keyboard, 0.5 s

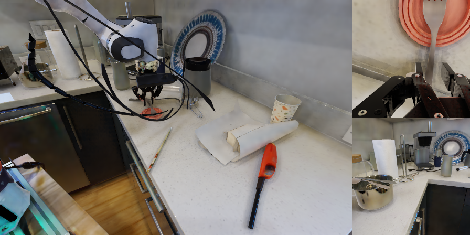R -132 382 714, -8 98 16, -93 -2 -37, 32. Camera 405, 0 55 84, 100 0 0

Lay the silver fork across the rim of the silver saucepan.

> x32
